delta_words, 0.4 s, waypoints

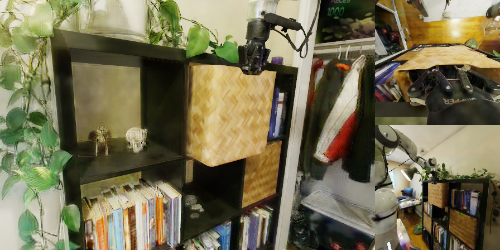R 219 -43 716, -4 99 11, -82 3 -57, 45. Camera 257, 1 19 98, 100 -3 0

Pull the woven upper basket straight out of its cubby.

R left 2 up 57 away 39 tipnear 2 ccw 10 open 39
